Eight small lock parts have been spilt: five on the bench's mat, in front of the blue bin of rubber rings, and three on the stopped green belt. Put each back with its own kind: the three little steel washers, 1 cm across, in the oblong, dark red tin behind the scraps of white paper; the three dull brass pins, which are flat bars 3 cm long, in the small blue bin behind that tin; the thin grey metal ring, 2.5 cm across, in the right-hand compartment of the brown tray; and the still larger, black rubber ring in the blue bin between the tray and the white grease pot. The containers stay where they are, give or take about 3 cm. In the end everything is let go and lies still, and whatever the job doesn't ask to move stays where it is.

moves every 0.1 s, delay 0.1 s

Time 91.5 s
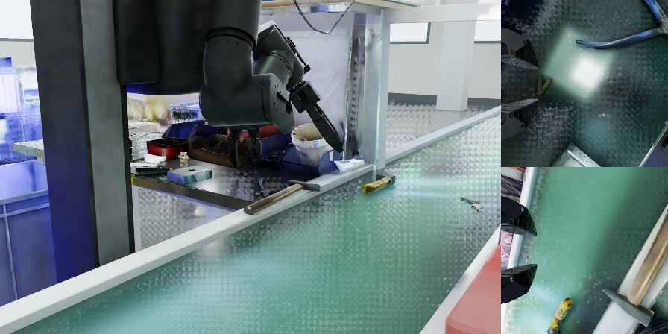C513 R555550517559581495513497599038e496514440 L498582595500600500401500515041e417489606

L499508498
L499507498
L499506499
L499505499
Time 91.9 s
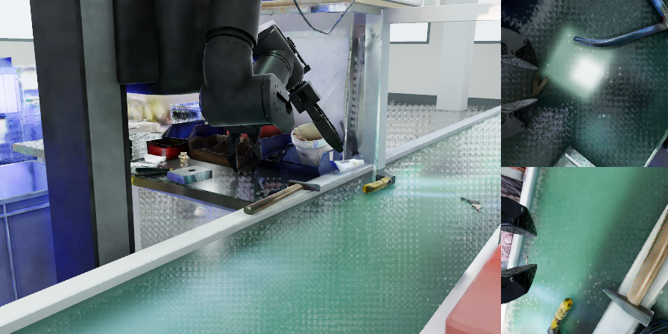C513 R555550517559581495513497599038e496514440 L498585595500600500401500515041e417489606

L499503498
L499502498
L500501498500501500460
L500501498500501500460
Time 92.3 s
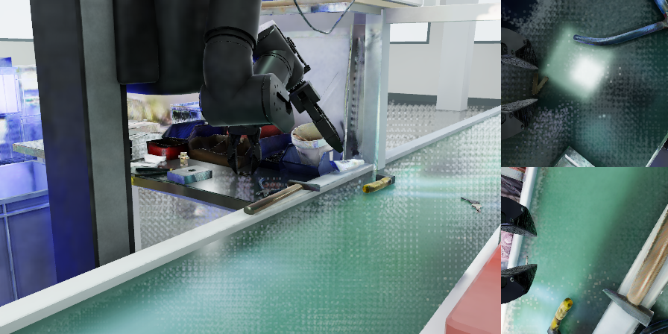C513 R555550517559581495513497599038e496514440 L498585595500600500401500515037e417490606

L499501499500500500468
L498502499500500501472
L499502499500500501472
L499501499500500501472
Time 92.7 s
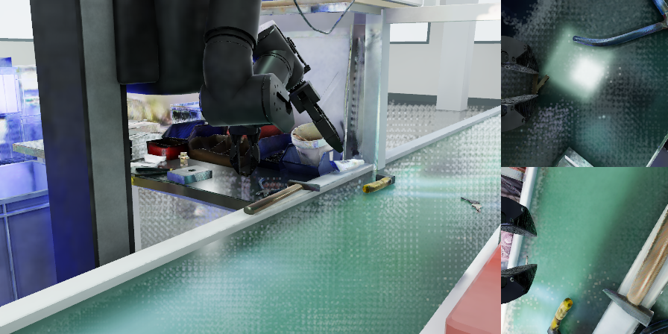C513 R555550517559581495513497599038e496514440 L498585595500600500401500515029e417490606

L499498499
L499494499
L499491499
L501489502
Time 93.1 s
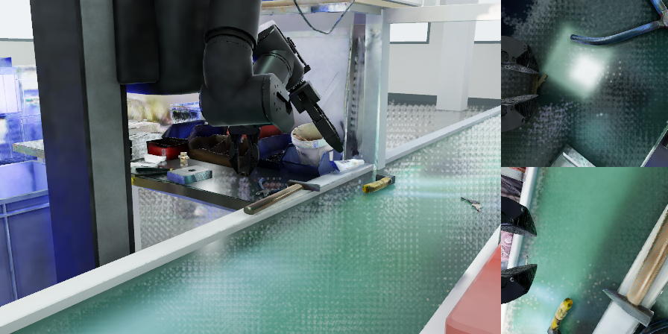C513 R555550517559581495513497599038e496514440 L497584594499600500401499516029e417490606

L502489502
L502489502
L502492502
L502495503
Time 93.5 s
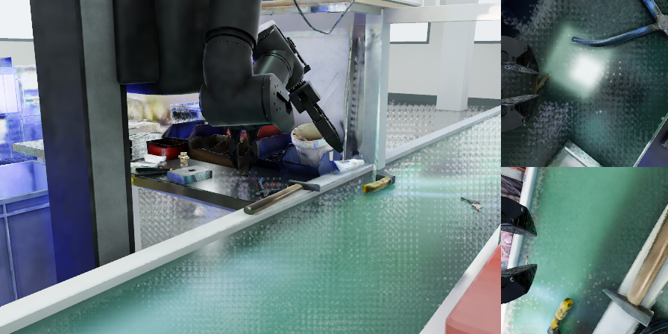C513 R555550517559581495513497599038e496514440 L497581594499600500401499516029e417489606

L501497502
L501498502
L501499501
hold
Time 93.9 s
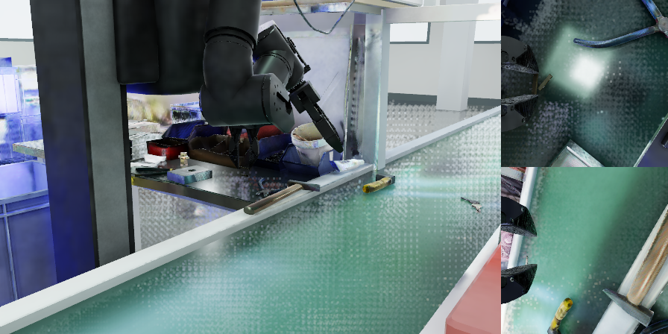C513 R555550517559581495513497599038e496514440 L498581595499600500401500516029e416488607

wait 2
L497499505500498499490e495499501
L486498517498492499490e483497502
L470496533496484500490e468494504
L455493550495476500490e455490503
L443487561496472499490e445485501
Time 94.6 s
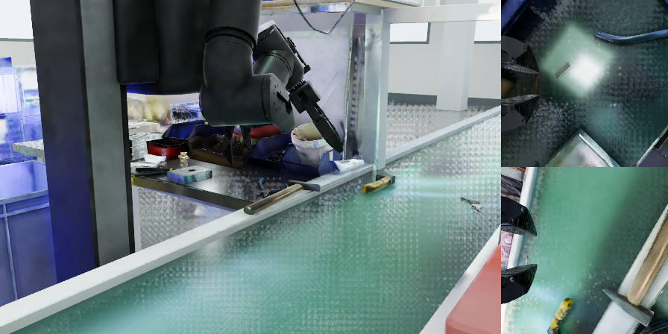C513 R555550517559581495513497599038e496514440 L490579604500600496400500500029e407486608

L432481569497469498490e439479498
L426474570499469498490e438473495
L423468569501470498490e442469491
L428464561503473498490e449467489
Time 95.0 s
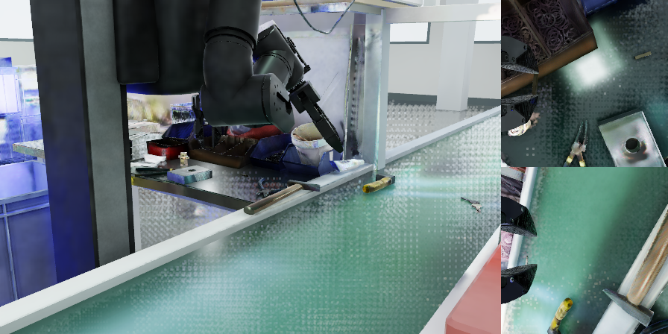C513 R555550517559581495513497599038e496514440 L465570632506600492409502458029e385477608

L435464551504478499490e458469488
L450469537504484499490e470475489
L470481522503491500490e482484493
L488493507501497500490e493494497
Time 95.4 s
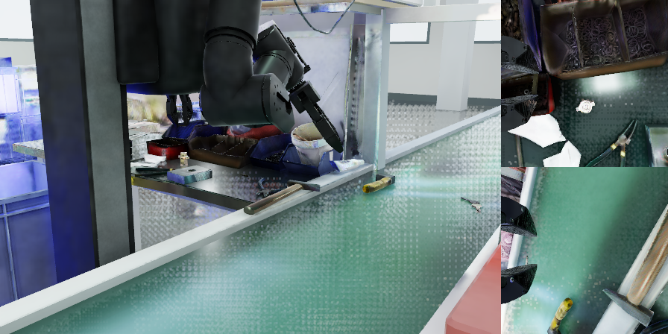C513 R555550517559581495513497599038e496514440 L442557651509600499425506434029e369466605

hold
hold
hold
hold
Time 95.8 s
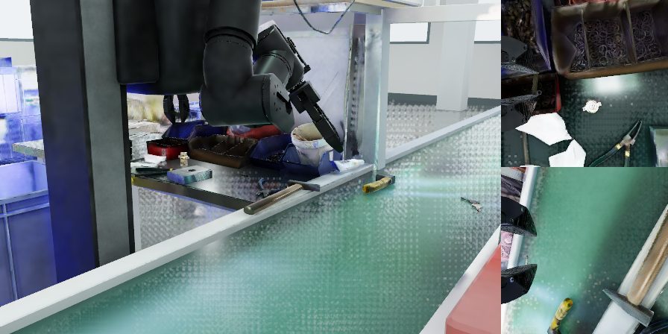C513 R555550517559581495513497599038e496514440 L441556652509600500426507433029e369466604

L503511517505498500490e507507503
L510529556518495501490e523520509
L516538582528494502490e537529513
L516528564524497503490e534524510
L508513526510499502490e517512505
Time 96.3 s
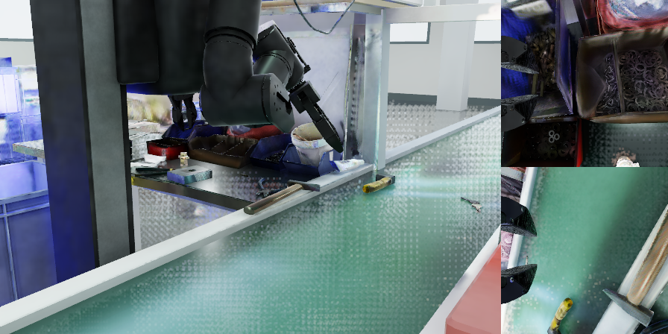C513 R555550517559581495513497599038e496514440 L446566676508596528430526434029e376472607

L502504505
hold
hold
hold
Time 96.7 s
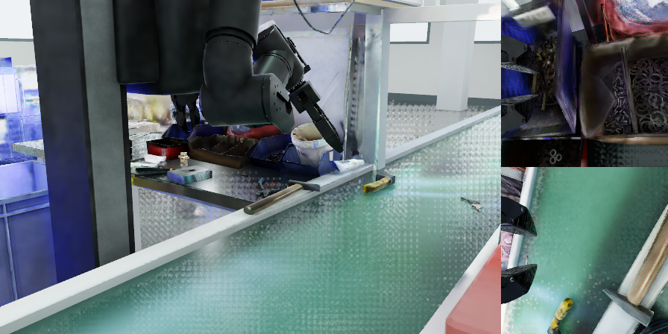C513 R555550517559581495513497599038e496514440 L447568679507594533430529435029e380475608

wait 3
L501505501
L501510502
L500513501
L499513501
L499513501
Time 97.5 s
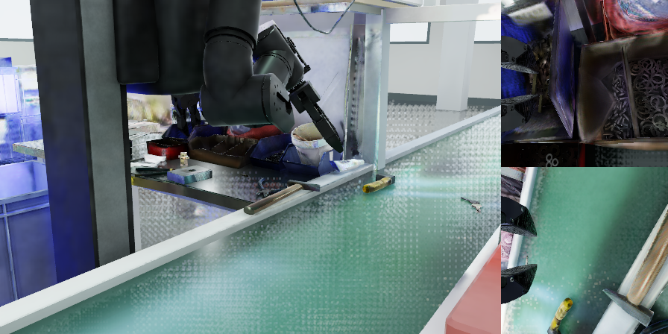C513 R555550517559581495513497599038e496514440 L448571680508594533430529435029e382476608

L499513501
L499509500500501501514
L499503500500501501508
L499495499500500500506
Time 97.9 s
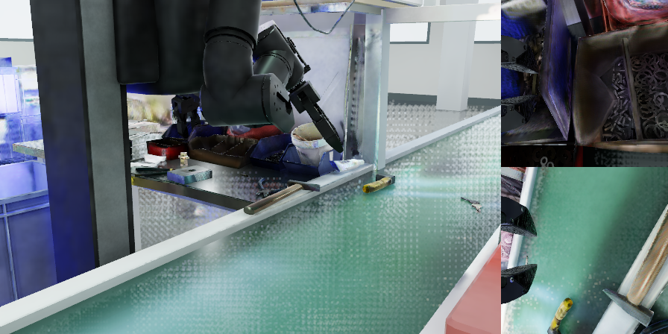C513 R555550517559581495513497599038e496514440 L448575681508594533430529435032e383478608

L499490498
L499487499
L499486499
L499486499501500500482
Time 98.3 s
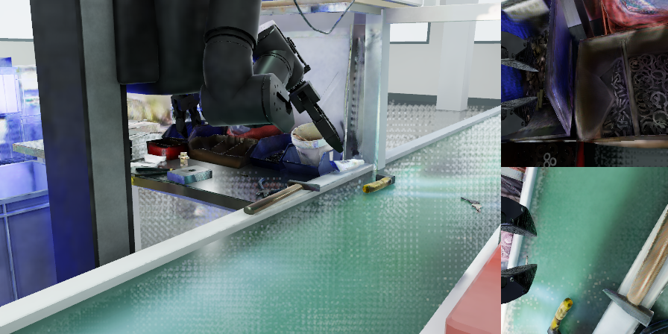C513 R555550517559581495513497599038e496514440 L447572680508594533430528435035e382476608

L500486499501500500482
L500486499500500500486
L499485499500500500495
L499485499
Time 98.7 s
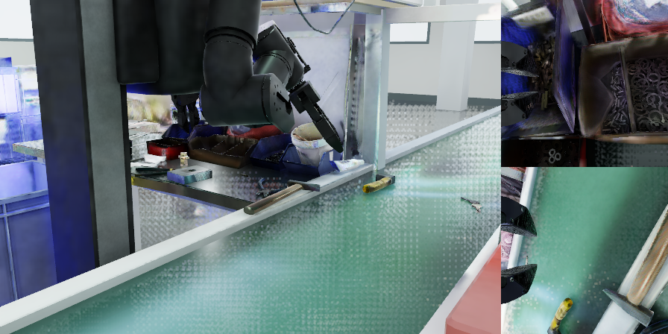C513 R555550517559581495513497599038e496514440 L447567679508594533430528435019e380474608

L499486499
L500486499
L499486499
L499486499
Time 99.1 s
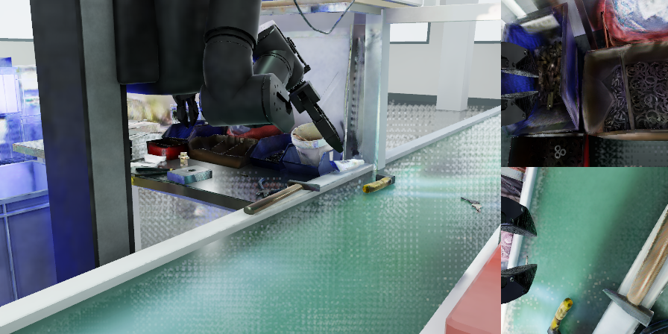C513 R555550517559581495513497599038e496514440 L447562678508594533430528435019e378472608

L499486499
L499486499
L500486499
L499486499
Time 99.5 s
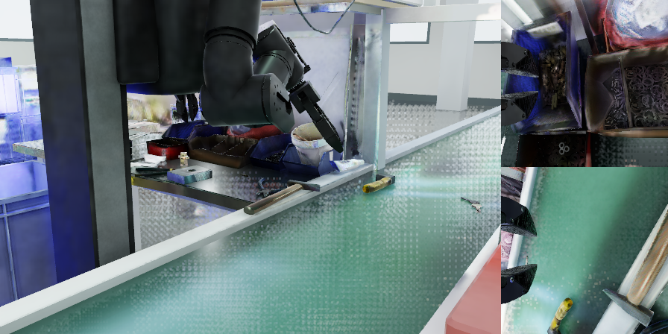C513 R555550517559581495513497599038e496514440 L447557677508594533430528435019e376470607

L499486499
L499486498
L499486498
L500491499
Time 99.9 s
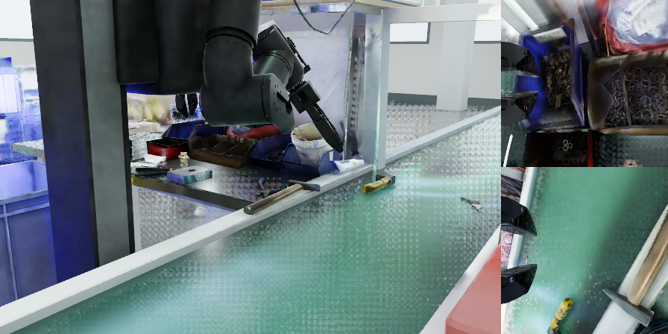C513 R555550517559581495513497599038e496514440 L446552676508594533430528435019e374468607

L500495501
hold
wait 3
L507503495499500500500e503502501
L527513480496501498500e513508505
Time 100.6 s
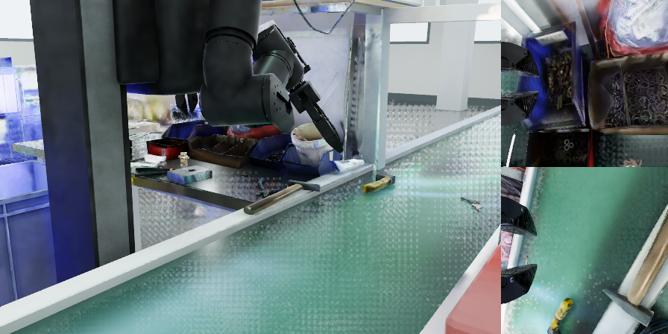C513 R555550517559581495513497599038e496514440 L447551676507594533430529435019e375468607

L555526456492502496500e527516509
L577535433488504496500e541522512
L587536414486506497500e553524512
L586532400486507499500e561522510
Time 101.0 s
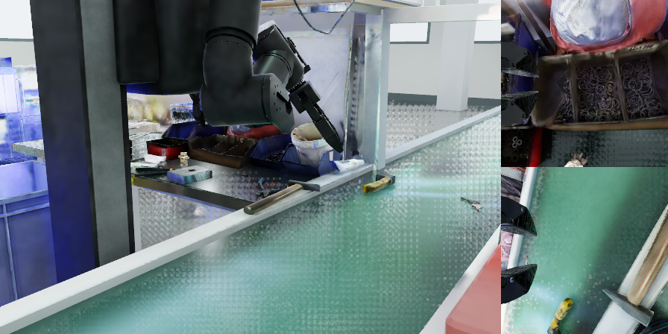C513 R555550517559581495513497599038e496514440 L468561657512597521430523432019e387474610

L576526392487508502500e566518506
L561520393489510505500e567513502
L543514402492510507500e563508499
L526509419496509508500e554503496
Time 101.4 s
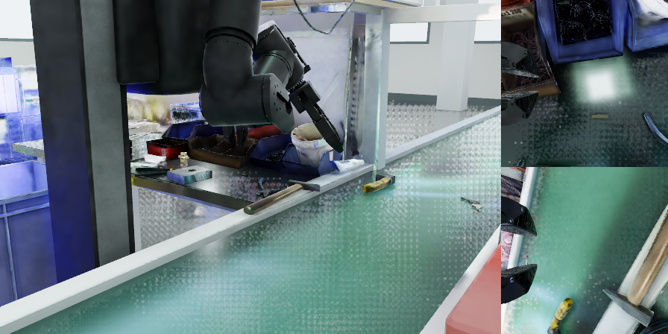C513 R555550517559581495513497599038e496514440 L493571614508600503423508436019e411480611

L514505440498508507500e542501495
L506503464499506504500e525500496
L502501486e510499498
L500500497
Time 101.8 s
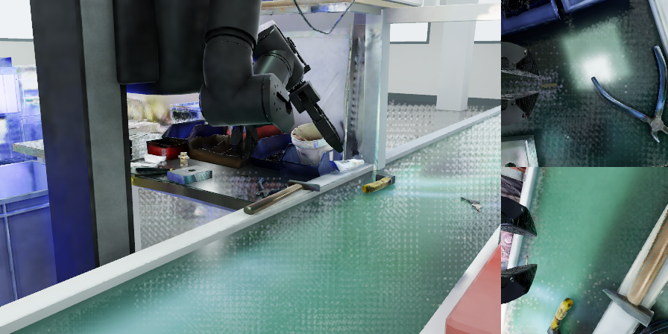C513 R555550517559581495513497599038e496514440 L498573593500600499418500443019e426481609

hold
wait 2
L500505499500499500500
L500509499500497500500
L499512498500496501500
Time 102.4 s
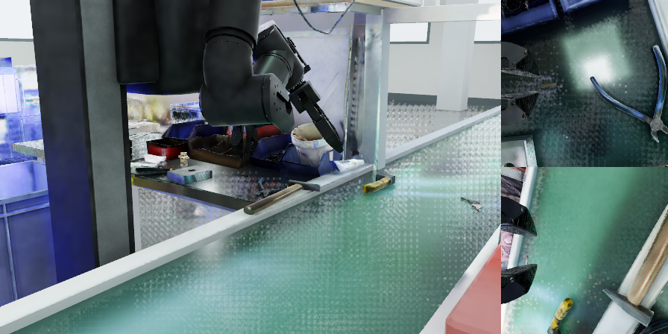C513 R555550517559581495513497599038e496514440 L498573593500600500418500443019e426481609

L499512498500497500500
L499512498500497500500
L499512499500497500500
L500512499500497500500
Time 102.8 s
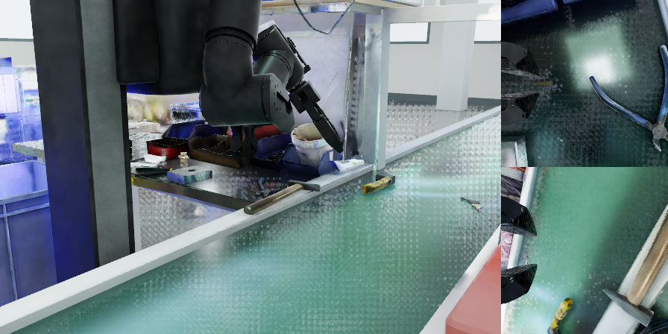C513 R555550517559581495513497599038e496514440 L497578593500600500421500439019e426485607

L500512499500497500500
L499507499
L500506499500498500500
L501508500500498500500
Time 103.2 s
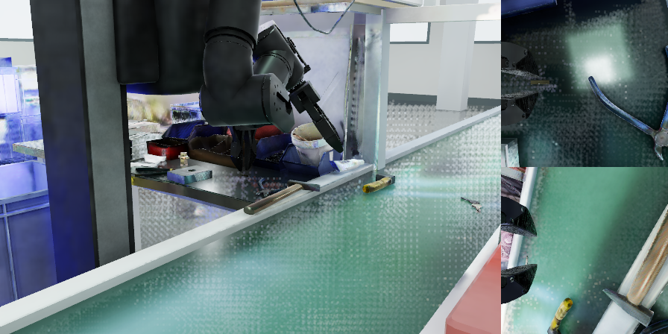C513 R555550517559581495513497599038e496514440 L497581592500600500423500437019e427487605

L500508500
L499507500
L500506500
L500505500
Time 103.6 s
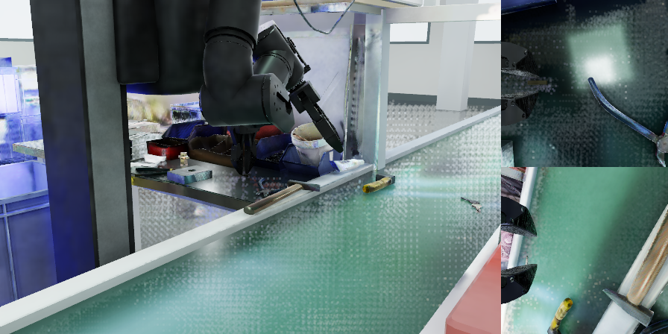C513 R555550517559581495513497599038e496514440 L497584592500600500423500436019e427489604

L500504500
L500503500
hold
L501501500500499500481
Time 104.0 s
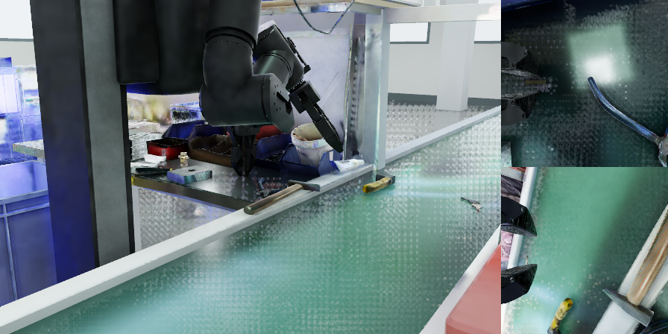C513 R555550517559581495513497599038e496514440 L497585592500600500424500436019e427489604

L500501500500499500481
L500501499499500500488
hold
L498501500
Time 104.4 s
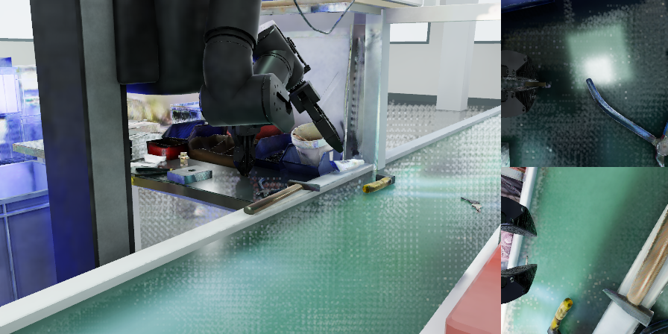C513 R555550517559581495513497599038e496514440 L498585592501600500424501436005e427489604

L498501500
L498497500
L498494500
L500491500
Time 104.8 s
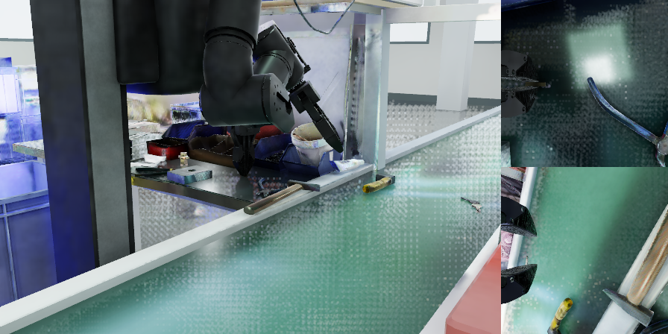C513 R555550517559581495513497599038e496514440 L497585592500600500424500435005e427489604

L503489501
L503489501
L502489501
L502492500
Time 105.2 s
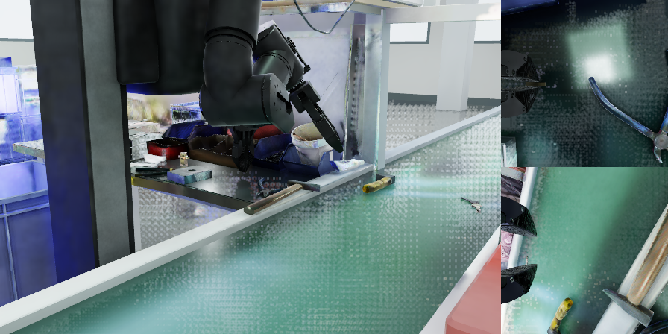C513 R555550517559581495513497599038e496514440 L497582592500600499424500435005e427488605

L502496500
L502498500
L502498500
L502498500
L502499500
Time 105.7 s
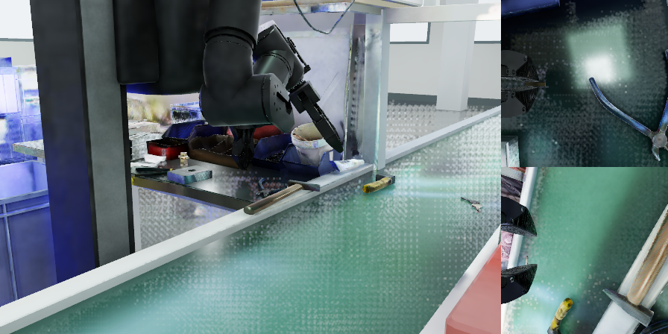C513 R555550517559581495513497599038e496514440 L497580592500600500424500435005e426487606

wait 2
L498499505500498500496e497500501
L491497517500494499496e485500503
L479494536500489497496e468499506
L466491554501484496496e453497507
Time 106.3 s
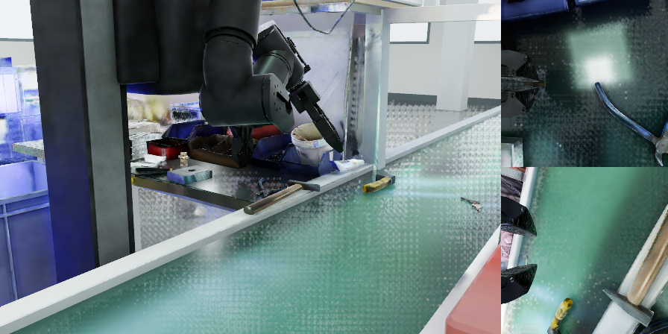C513 R555550517559581495513497599038e496514440 L495579597501600499427501431005e422487606

L454485569503481496496e443493505
L443479578505480496496e437489502
L432472582507480497496e434483499
L426466581509481498496e436478495
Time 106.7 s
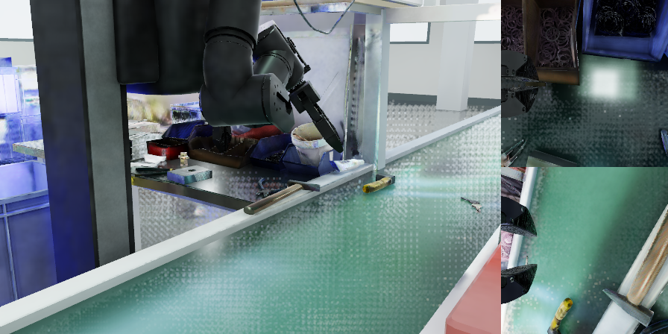C513 R555550517559581495513497599038e496514440 L477572625506600505447508416005e401483609

L427462574511484499496e443475492
L433461562511487500496e452475491
L447466545509490500496e464479491
L467478527506494500496e478486494
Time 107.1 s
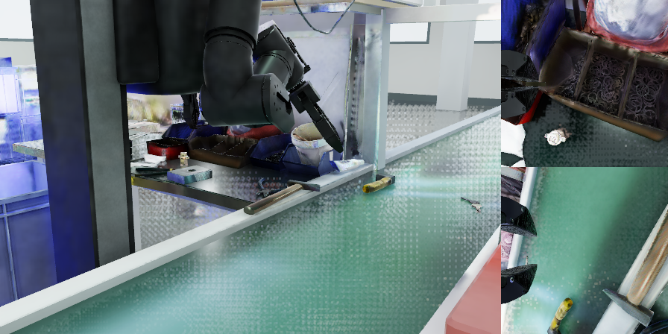C513 R555550517559581495513497599038e496514440 L451558654506598520466521408005e380474608

L487491511503498500496e491494497
L497499501
hold
hold
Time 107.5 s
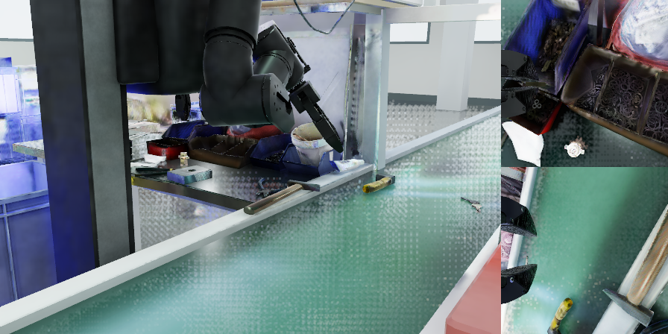C513 R555550517559581495513497599038e496514440 L445554659505597524469525408005e376472607

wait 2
L501509516505502500496e503505500
L503528549515506501496e511517499
L501544565522510503496e517527497
L498543546516509504496e515524496
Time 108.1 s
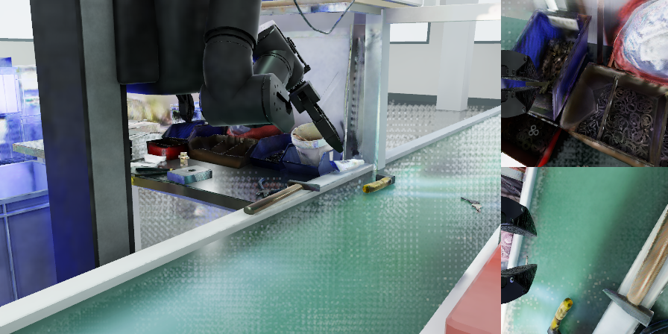C513 R555550517559581495513497599038e496514440 L448559673508591540463540416005e377475606

L496525516505503503496e508512498
L498507503
hold
hold
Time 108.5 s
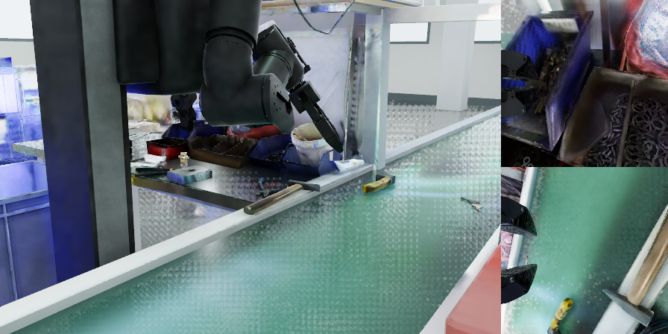C513 R555550517559581495513497599038e496514440 L447568680508588547458546422005e380480605

hold
L501505500
L501510500
L500513500
L499514499
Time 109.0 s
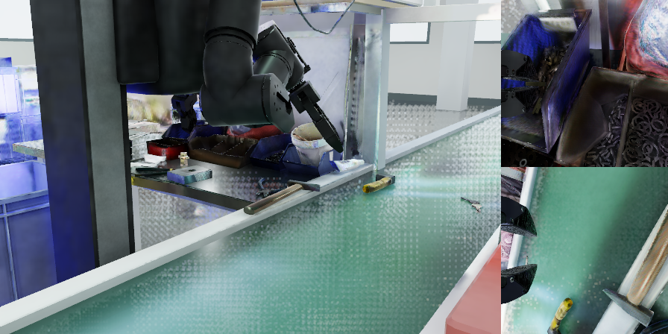C513 R555550517559581495513497599038e496514440 L448570681508587548458547422005e381481605

L499509499
L499509498
L499510499
L499510498
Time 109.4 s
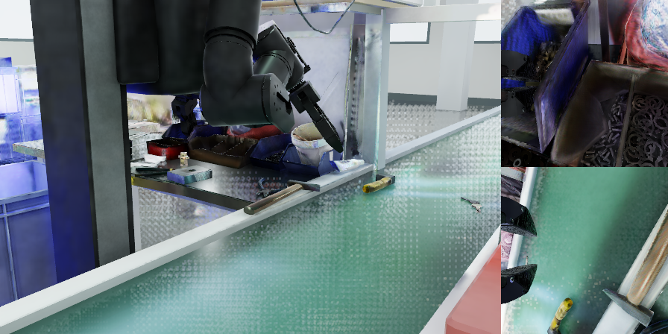C513 R555550517559581495513497599038e496514440 L448573681508587548458546422005e382482605

L499506499500500500514
L500502499500500500512
L499496499500500500509
L500491499
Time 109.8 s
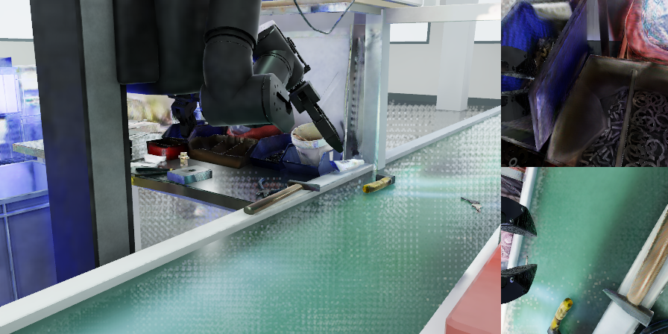C513 R555550517559581495513497599038e496514440 L447575680508587548458546422013e382483604

L500487501
L500486502
L499486502500500500525
L499486501500500500525
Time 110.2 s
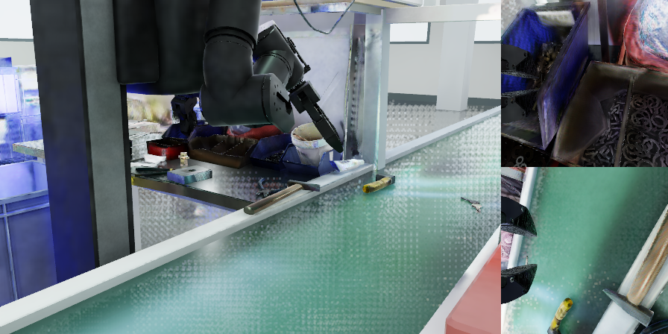C513 R555550517559581495513497599038e496514440 L447571680508588547458546422018e381481605

L500490502501500500519
L500496502501500500507
hold
hold
